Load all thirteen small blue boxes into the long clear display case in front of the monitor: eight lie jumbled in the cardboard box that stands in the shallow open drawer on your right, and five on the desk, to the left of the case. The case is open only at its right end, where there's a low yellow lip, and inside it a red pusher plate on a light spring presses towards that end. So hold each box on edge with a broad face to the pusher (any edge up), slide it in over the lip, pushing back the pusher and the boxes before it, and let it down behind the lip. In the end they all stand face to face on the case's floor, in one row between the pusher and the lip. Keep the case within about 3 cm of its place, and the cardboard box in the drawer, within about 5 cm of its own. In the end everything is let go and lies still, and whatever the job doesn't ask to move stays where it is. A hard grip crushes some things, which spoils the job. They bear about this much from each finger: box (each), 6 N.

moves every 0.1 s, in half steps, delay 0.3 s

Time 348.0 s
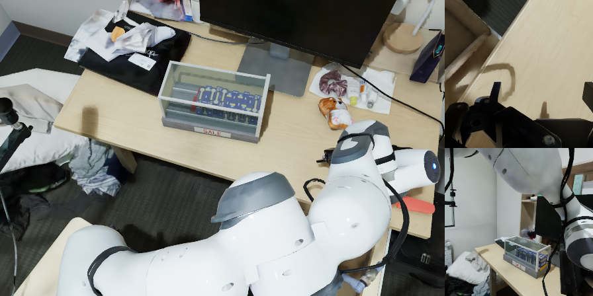C565 R571760347458587527471460587088e518632274

R469490423508478473500
R471492419509476469500
R471490435506480474500
R470492427508478475500
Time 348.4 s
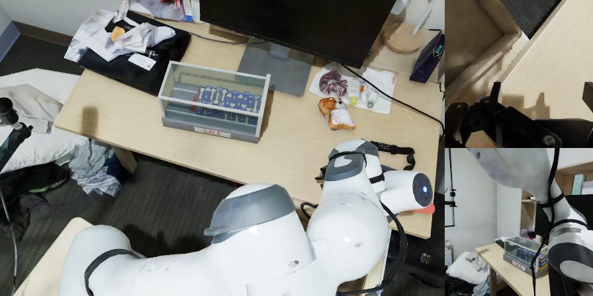C565 R571762337468590529460460582088e516626267

R472494423511476471500
R473492439508478477500
R472494431508478473500
R476496430511476469500
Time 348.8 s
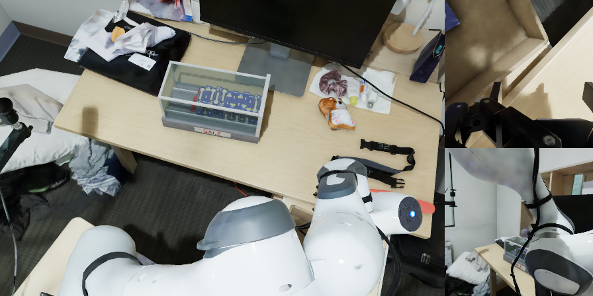C565 R571764326478592532449461577088e514622260

R476492448508478475500e477480436
R475496440508478473500
R479500436511476469500
R482498456510478475500
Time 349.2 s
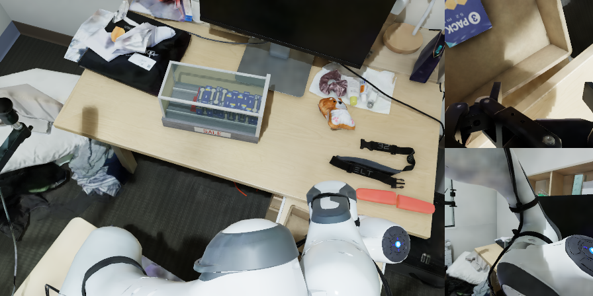C565 R571767315487593535438465571088e512620251

R482508452512478473500
R488514453515476471500
R490510471514480475500
R493520469516478473500
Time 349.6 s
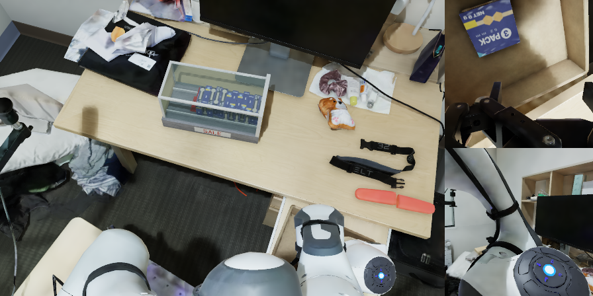C565 R569769303496593537429471565088e510621241

R498524474517478471500
R502522482516480473500
R503526494516484479500
R505524508514486483500
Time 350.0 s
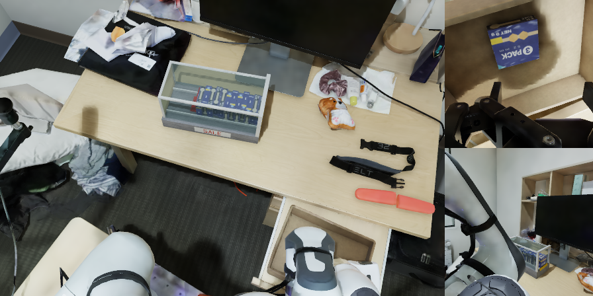C565 R569774294504591541421478557088e509625231

R508522519511488485500
R514518521509490487500
R516514519507492489500
R517508515505492490500
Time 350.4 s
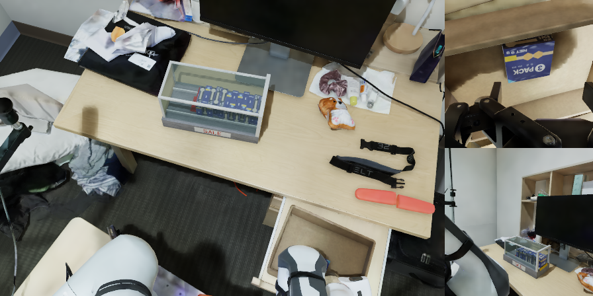C565 R567780290508589546417481552088e510633223

R515504517505492492500
R514504519503494492500
R514504523503494492500
R514506525503494492500
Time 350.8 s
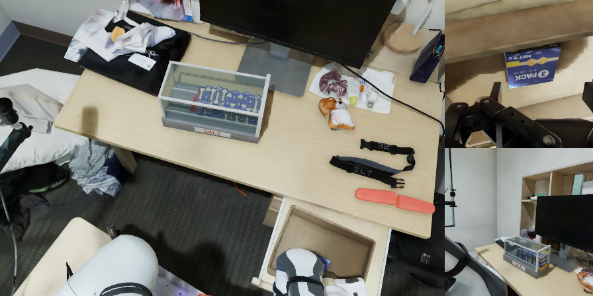C565 R568783290509588547416482551088e511637221

R512502525503494494500
R512498523503494494500
R512492519503494494500
R511490517503494494500
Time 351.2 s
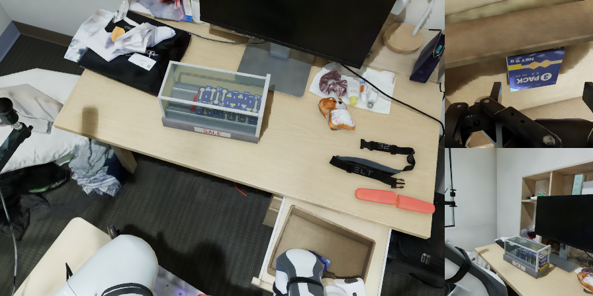C565 R568785291510588547416482550088e512639220

R511490517503494494500
R509490517503494494500
R509490515503496494500
R507490513
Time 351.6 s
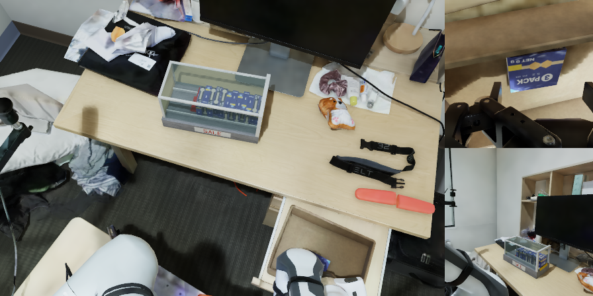C565 R569786292510587548415482550088e512640221

R505492510
R501494506
hold
hold
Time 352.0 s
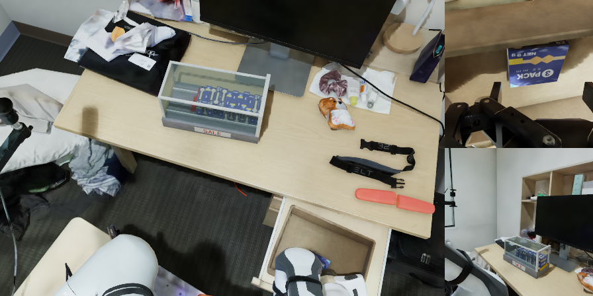C565 R570785293511587548414484548088e512641221

hold
hold
hold
hold
hold
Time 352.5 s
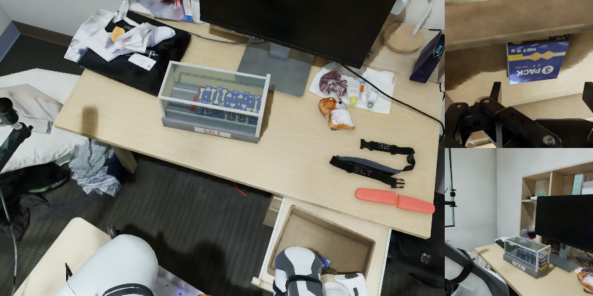C565 R570785293511587549414484548088e512641220

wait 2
R498516504494498503500
R499530506490498505500
R499540508487498507500
R503544506485498507500
R510534503488498505500
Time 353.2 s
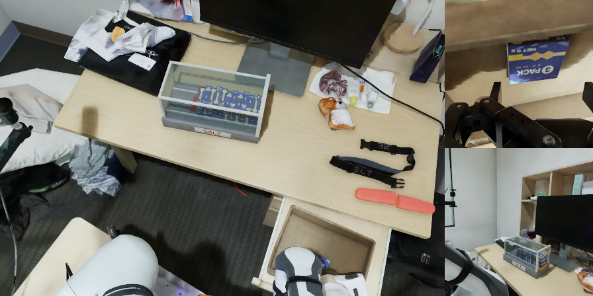C565 R570785294511587548414484548088e513641221

R510530499492500503500
R510528495494500501500
R509528493
R509532493
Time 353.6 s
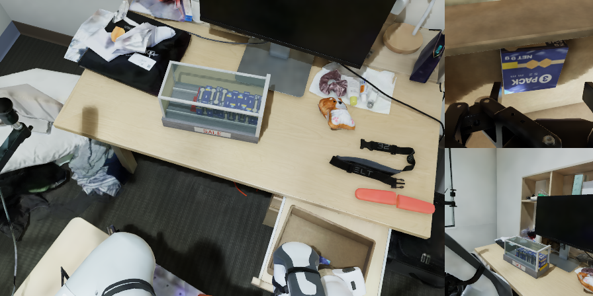C565 R569789296508589545413484547088e516642226

R508528495
R508526497
R510524497
R510520497
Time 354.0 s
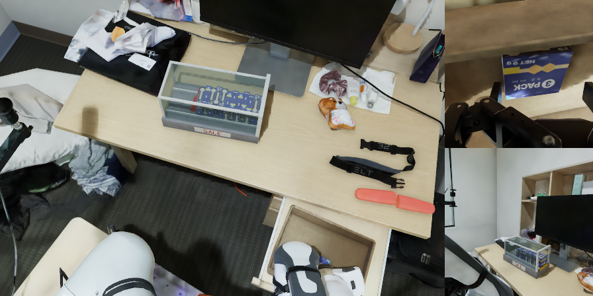C565 R569792296507589545414483548088e517644227

R508516495
R508514495
R509512493
R509512493
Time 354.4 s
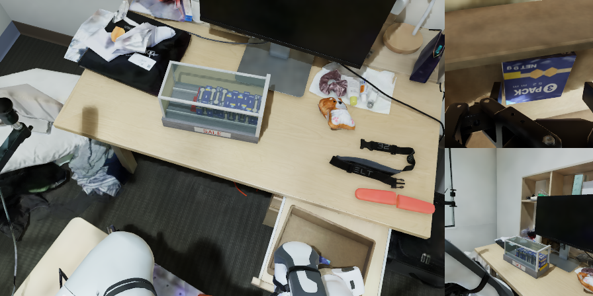C565 R569793296507589545414483548088e518645227

R509512493
R506510495
R504506496
hold
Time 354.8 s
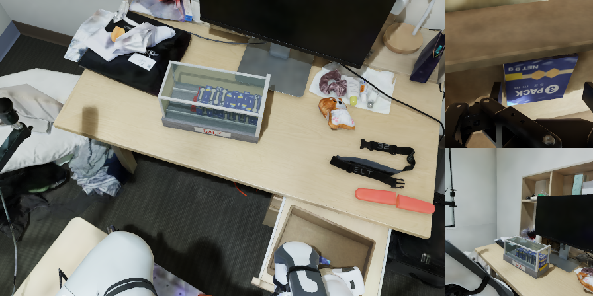C565 R570794296508589544414484548088e518646228

hold
hold
hold
hold
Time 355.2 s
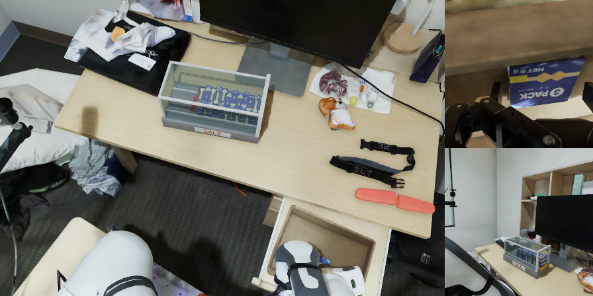C565 R570795296508590543414484548088e519646229

hold
hold
hold
hold
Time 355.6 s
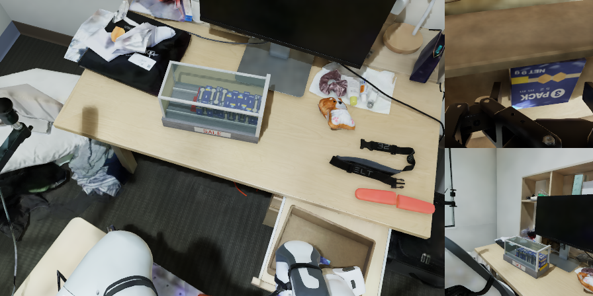C565 R570795296508590543413485548088e519646229

hold
R498498500500500500482
R498498500500500500482
R498498500500500500485
R498498500500500500495
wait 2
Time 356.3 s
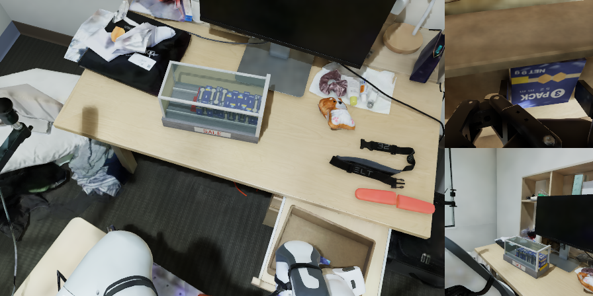C565 R570795296508590543413485548072e519646229

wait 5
R500474500
R500450500
R500426500
R498410500
R492404497
R488404497497500506500
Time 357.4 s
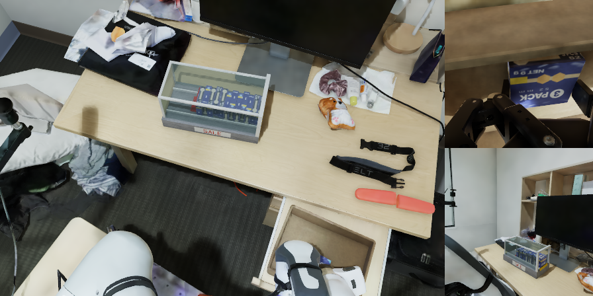C565 R571791296509590544413486548070e517643229

R486430495497502508500
R486456495497502508500
R486480497497502508500
R488492501499502508500
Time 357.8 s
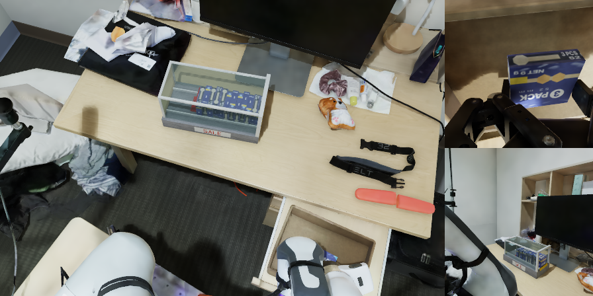C565 R572780296511589544413487547070e514635228

R492494501499502508500
R496494502499502508500
R500492500
R504492500
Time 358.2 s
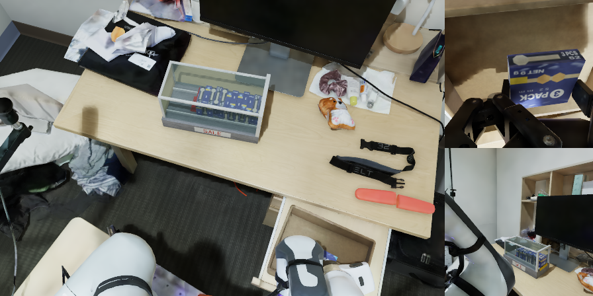C565 R570777295509590543413486547070e512631228

R506496501
R506498501
R504502500
R504504500
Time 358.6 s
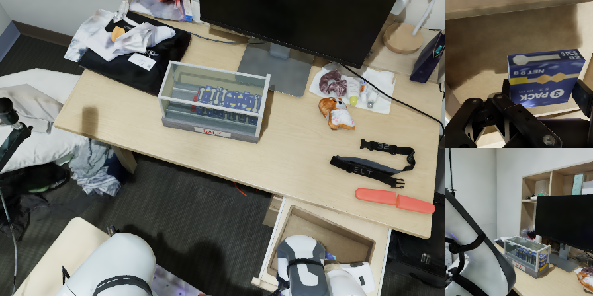C565 R570776296507590543414484548070e511630228

R502504502
R502504502
R502504502
R502504502
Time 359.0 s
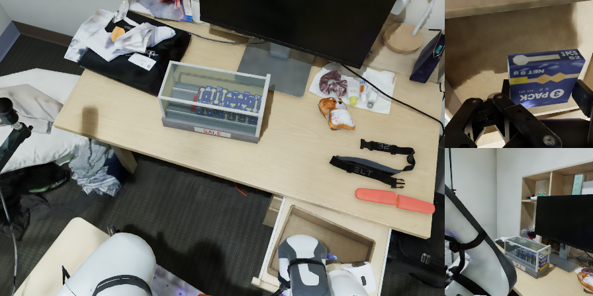C565 R570776295507590543414484548070e511629229

R502504502
R500504502
R500504502
R501478516
R501452532500502502500
R497432554495510514500
R491418563490516525500
R486420567483522531500
R486426567479524532500
R484438567479524534500
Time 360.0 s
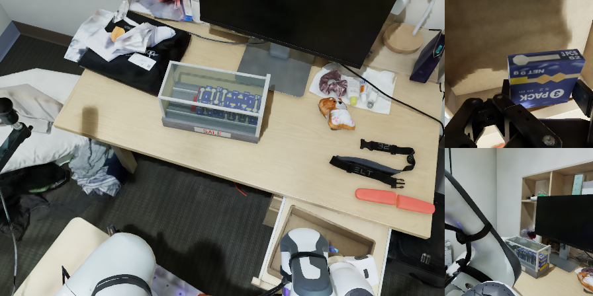C565 R570771303503590544417478551070e510626233

R484450565479526534500
R487462559479526534500
R487470559479526534500
R487474561481528534500e505498559
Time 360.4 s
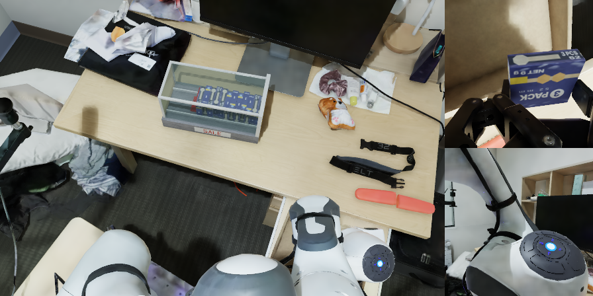C565 R567761316491592537428468562070e509618246

R488478565481528534500e510508551
R488482567483528535500
R490488567483526535500
R490496573485528535500
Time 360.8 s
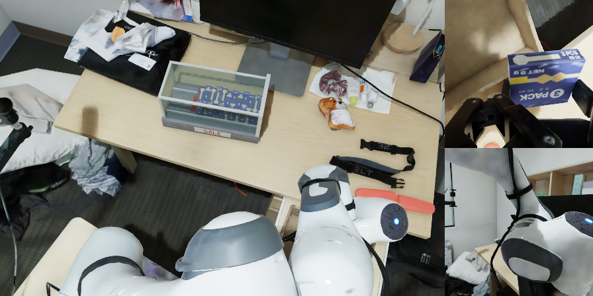C565 R564757326479593531441462572070e509616256

R491502580487528537500
R491506582487528537500
R491508584487528539500
R493510584487528539500
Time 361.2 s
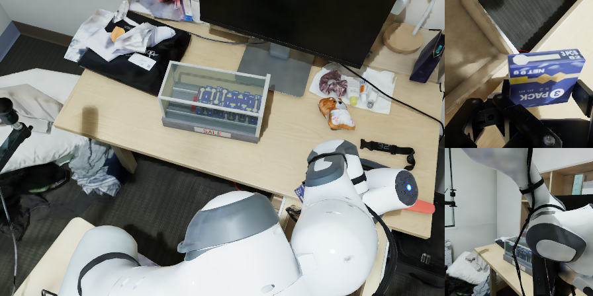C565 R560753339465590526460460583070e511618264

R493510584487528539500
R495510586487528539500
R495512586485530539500
R495512586485530539500
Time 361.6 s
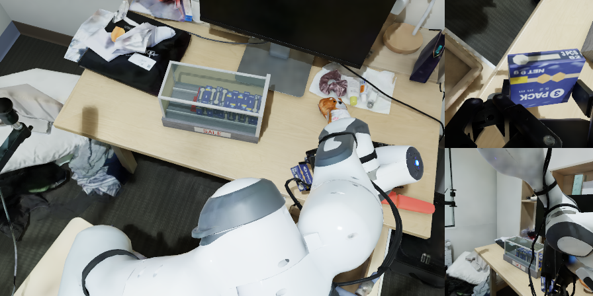C565 R557751352452584525479461589070e515625271

R495514586485528537500
R495514586487528537500
R494514588487528539500e526604546
R497514586485530539500
